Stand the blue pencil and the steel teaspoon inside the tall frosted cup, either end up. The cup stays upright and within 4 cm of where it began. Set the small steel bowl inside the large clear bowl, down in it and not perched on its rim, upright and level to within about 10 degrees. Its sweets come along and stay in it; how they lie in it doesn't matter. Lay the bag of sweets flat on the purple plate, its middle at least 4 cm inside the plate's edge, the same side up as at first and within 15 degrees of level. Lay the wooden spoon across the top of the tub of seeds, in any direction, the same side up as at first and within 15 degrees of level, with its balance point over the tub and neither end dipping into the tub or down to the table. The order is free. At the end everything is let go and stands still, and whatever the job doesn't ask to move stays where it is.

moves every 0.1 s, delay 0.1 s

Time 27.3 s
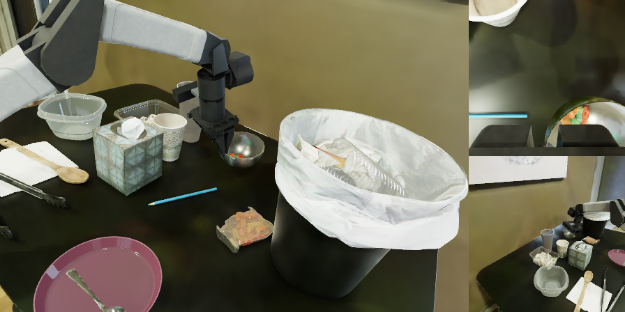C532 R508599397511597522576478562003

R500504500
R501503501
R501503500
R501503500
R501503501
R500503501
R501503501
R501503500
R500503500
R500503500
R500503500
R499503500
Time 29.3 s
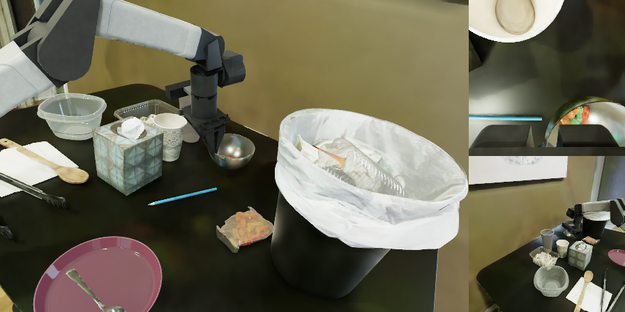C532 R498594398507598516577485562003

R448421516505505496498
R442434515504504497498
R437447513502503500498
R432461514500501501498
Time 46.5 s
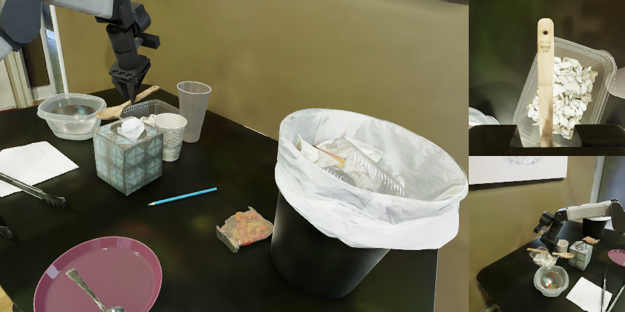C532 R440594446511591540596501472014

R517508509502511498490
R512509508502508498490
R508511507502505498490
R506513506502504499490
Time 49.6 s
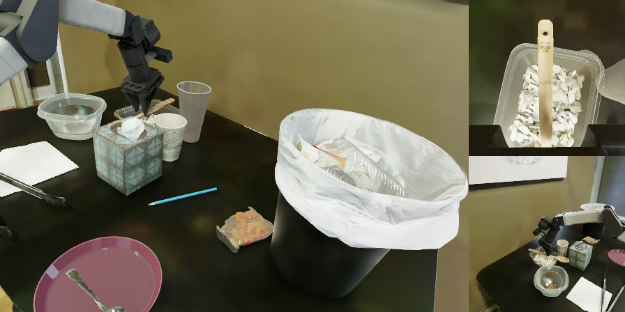C532 R445599448516591539592500462028

R502465488499494497500
R505458482499491495500
R507450463497484492500
R509438450497479490500
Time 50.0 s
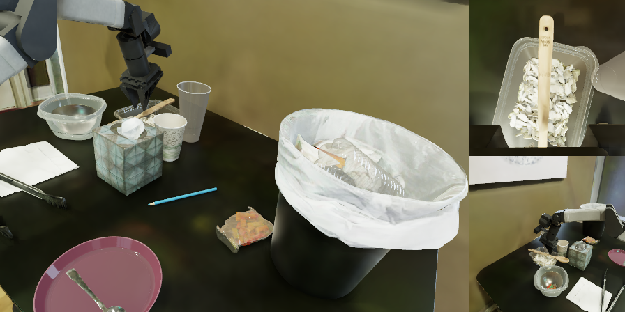C532 R445595441514593533595496469028

R511433438497475487500
R512436433497472486500
R511450426495471485500
R511462423493470485500
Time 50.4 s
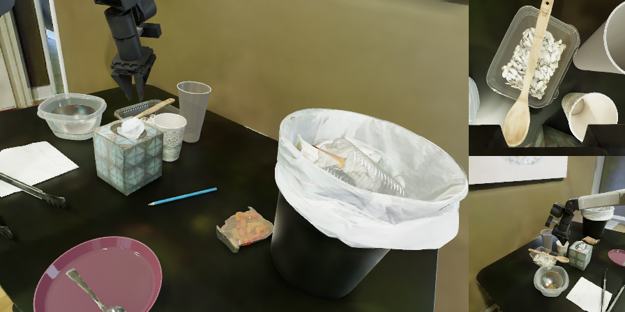C532 R448578419516594531599486493028

R511476419491470486500
R512485419490470486500
R512497419488471487500
R510505419486471489500
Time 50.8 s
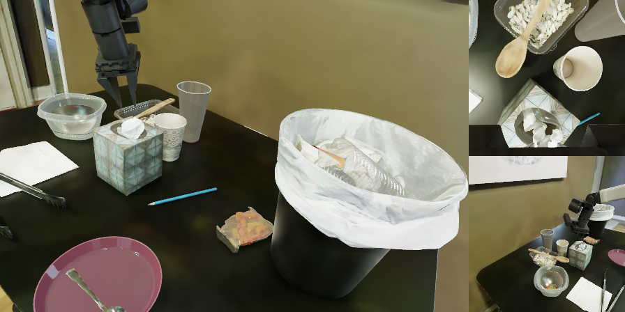C532 R452575392517595526595477522028

R508514420485472491500
R507520422484472492500
R505526424484473493500
R503529426484473494500
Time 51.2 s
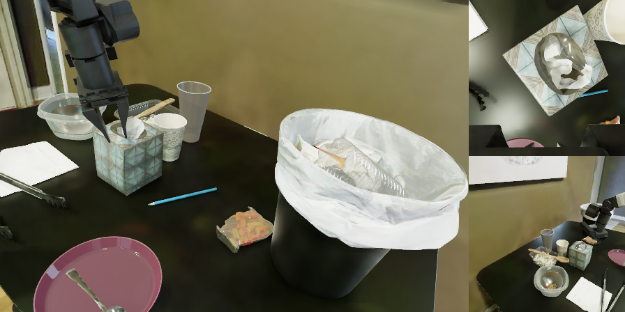C532 R455583366516598514586479547028

R500533427484474496500
R498535428483475498500
R494536434483477500500
R492536438484478501500
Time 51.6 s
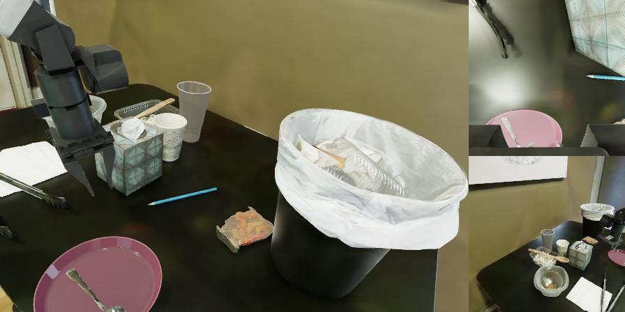C532 R455596341514599500574490566028

R490533449487480502500
R489530456488483502500
R491525470491486501500
R491523477493489501500
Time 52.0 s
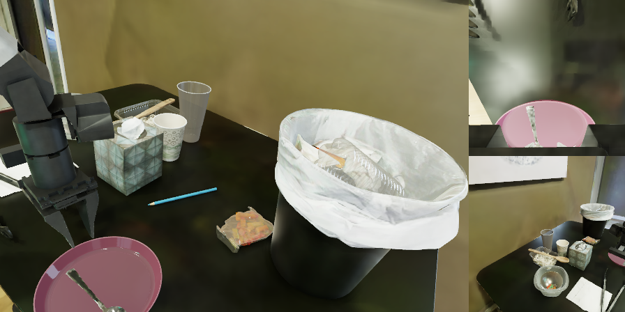C532 R453606327512599492564499577028

R490518484495493502500
R490514488496495502500
R492508493497497501500
R493505494498498500500
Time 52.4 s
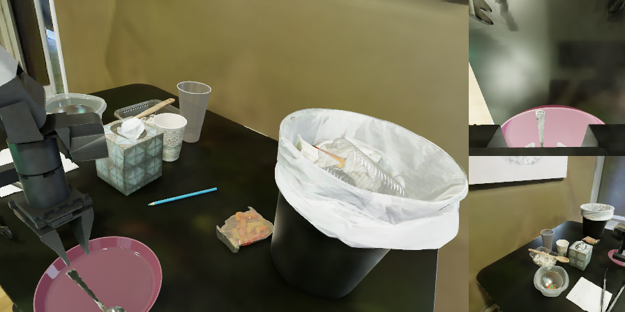C532 R452610324511599489559502580028

R493503494
R493503494
R493503494
R493502494
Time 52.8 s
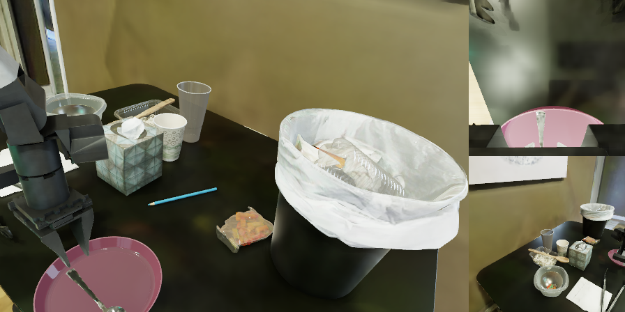C532 R452611324511599489559503581028

R495501496
R499499498
R501497500
R501498501
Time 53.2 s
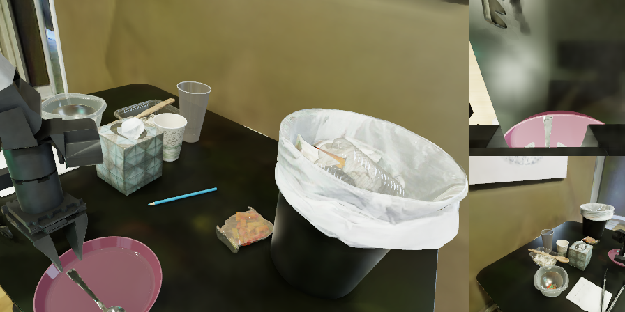C532 R450611323511599488559504581028

R501499501
hold
hold
R500503500
R500505501
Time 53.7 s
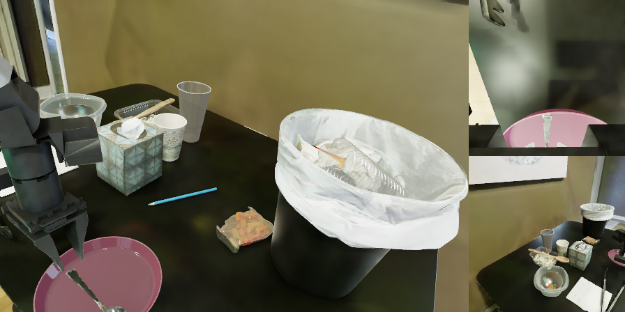C532 R451611323512599488559503581028

R499510500
R497515500500500503500
R495518498499500504500
R494519498499500504500
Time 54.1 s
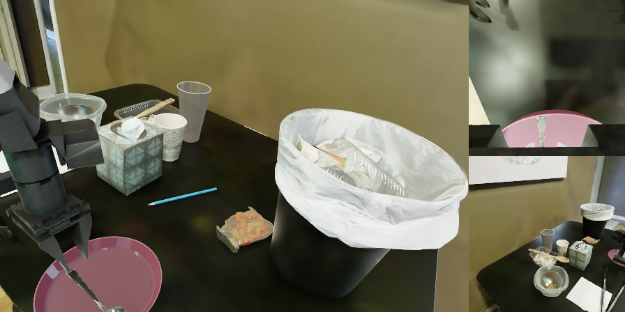C532 R452614324514598489559501581028

R494517498499500504500
R494516498499500504500
R495513498499500504500
R495511498499500503500
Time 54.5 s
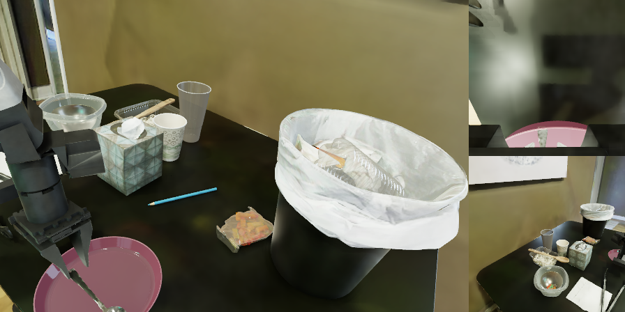C532 R452618324513598489559501581028

R495508499500500503500
R495507499500500503500
R496506499500500503500
R496506499500500503500
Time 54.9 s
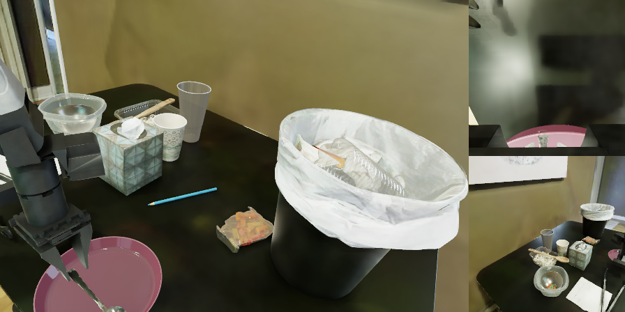C532 R452618323513598489559501581028

R495505499499500503500
R495506499499500503500
R496504500
R498502500
hold
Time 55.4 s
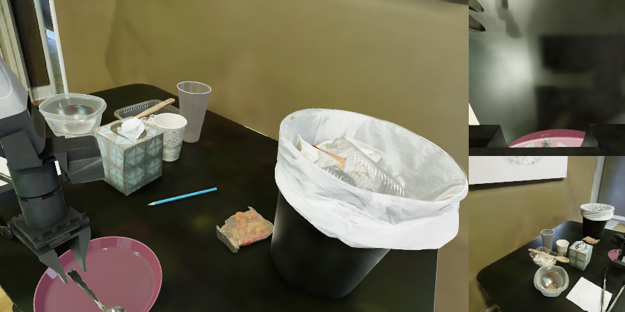C532 R451619323511599488559503581028

R499501501501500501472
R500501501501500501472
R500500501501500501487
R500500501500500501493
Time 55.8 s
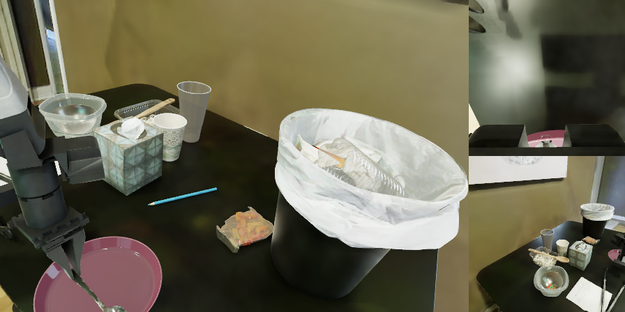C532 R451619323511599488559503581008

R500500501500500500493
R501500501500500500493
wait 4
R501496500
R501492501
R503483502
R506474504502500497493
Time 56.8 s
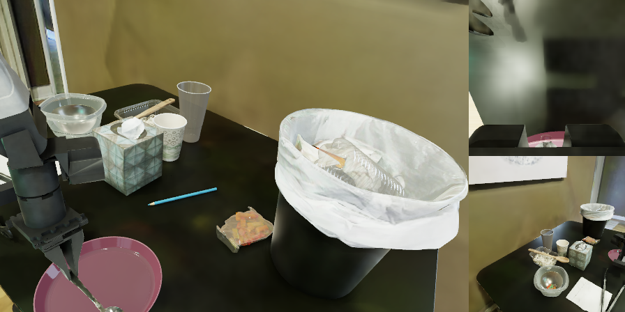C532 R448619322506599486558508581008

R514464510504501493493
R520459515506501491493
R525456527509503489493
R526454536513505488493
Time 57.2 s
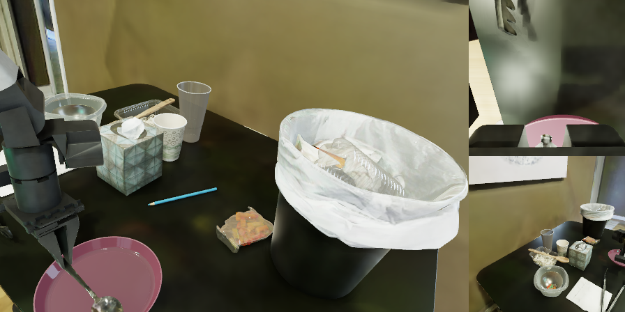C532 R449609324506599488559506581008

R528450551518508487493
R528448559521510487493
R526447566525513489493
R523446568526515491493
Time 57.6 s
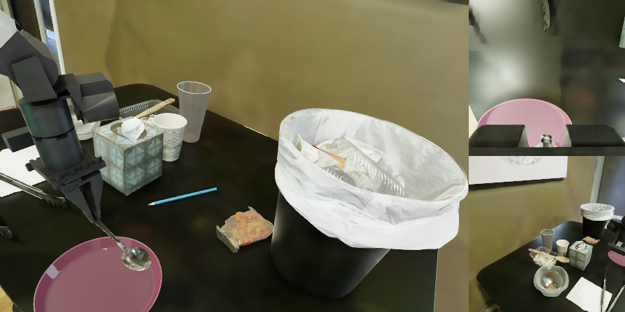C532 R458595342516598505562485577008

R520447569527516495493
R518449570527517497493
R516453569527517501493
R513456568526517504493
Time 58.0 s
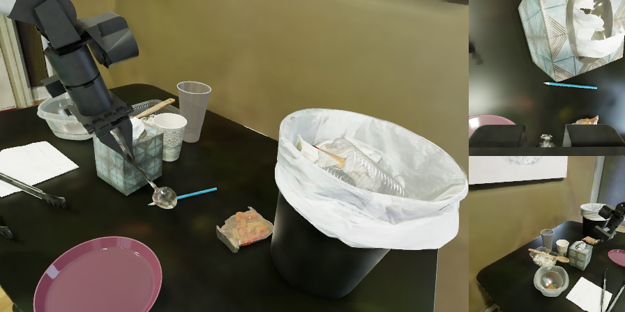C532 R465579365524593529570463561008

R513456569527517506493
R512455570527517508493
R512455571527517509493
R512455572527516510493
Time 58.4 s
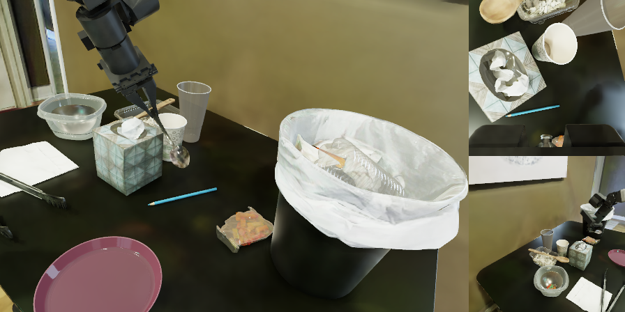C532 R471566388525584548580454538008

R511455572527515512493
R511455572528514513493
R510454573529513514493
R509454573529512515493
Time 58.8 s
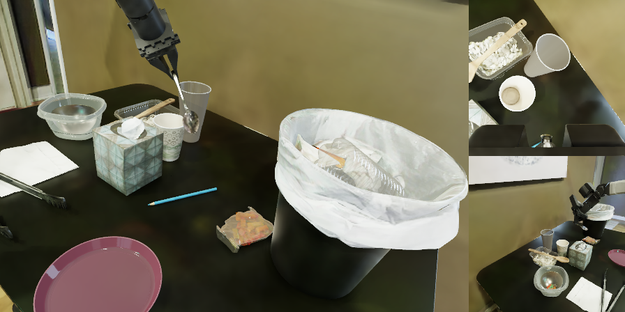C532 R477553412525570566588455514008

R507457573529510517493
R507459573529509518500
R505466570528507520500
R503472568528505521500
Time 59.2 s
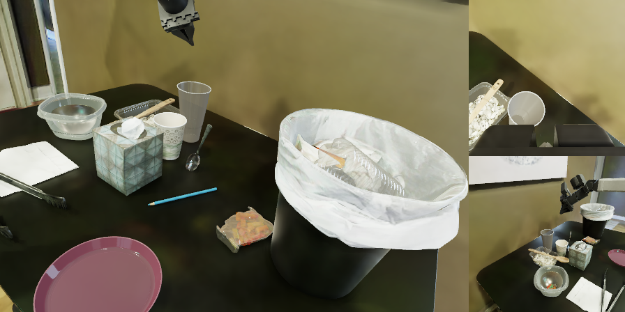C532 R482540437523550583594467494000

R500500500500500500500
R500500500500500500500
R501495497500500497500
R504479506506501495500
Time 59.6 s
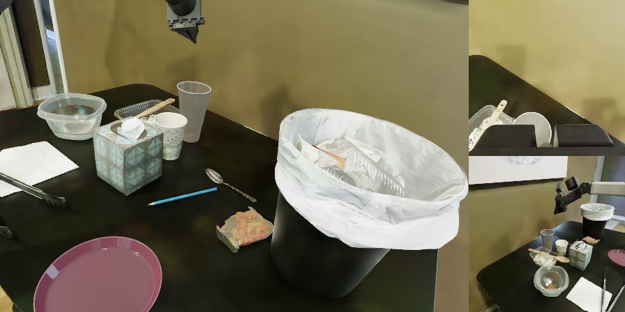C532 R482542442520548585596473492000

R503485503503501497500
R502487501503501498500
R502487501503501498500
R502490501502501498500
